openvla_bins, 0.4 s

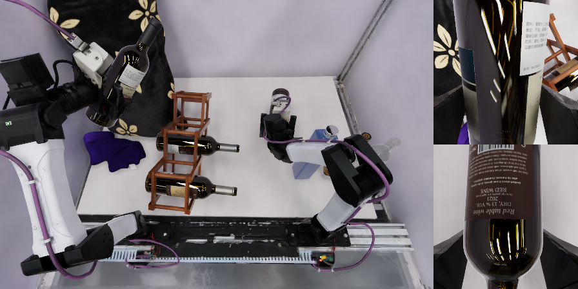R 246 -70 931, 25 -53 81, 97 11 -22, 75. L -252 -141 579, 49 -52 69, 77 63 -7, 75. Camera 853, -3 -49 -87

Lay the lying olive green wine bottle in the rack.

103 111 107 114 115 90 103 128 128 128 128 128 128 104
